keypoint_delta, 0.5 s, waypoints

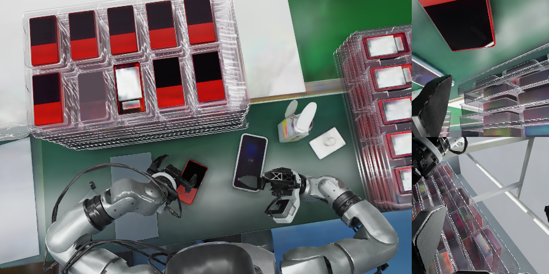R 105 672 26, -88 -46 10, 47 -88 9, 81. L -64 779 57, 29 86 43, -84 1 55, 79. Camera 864, 0 99 17, 100 0 0

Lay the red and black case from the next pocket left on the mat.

done
